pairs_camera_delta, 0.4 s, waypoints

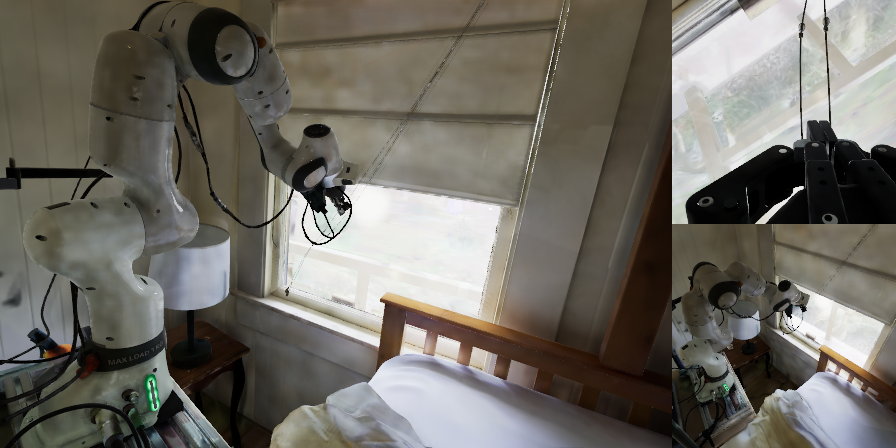R 18 -43 1105, 20 56 80, -53 -62 57, 4. Camera 568, 9 -97 -23

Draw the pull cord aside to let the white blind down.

position x=-6 y=-8 z=-4 rotation rx=-1.1 ry=+2.3 rz=+0.2 grip=-4
